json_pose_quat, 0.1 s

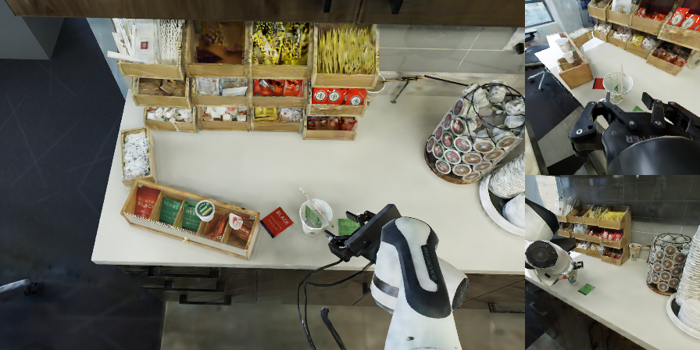R 496 -41 135, 56 59 -58, 72 -69 -1, 75. Camera 126 120 1112, 45 4 -89, 10 -100 1
{"arm": {"position": [0.496, -0.041, 0.135], "rotation": [0.184, -0.818, -0.347, -0.420], "gripper": 0.075}}

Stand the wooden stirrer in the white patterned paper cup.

{"arm": {"position": [0.494, -0.034, 0.142], "rotation": [0.171, -0.828, -0.326, -0.422]}}
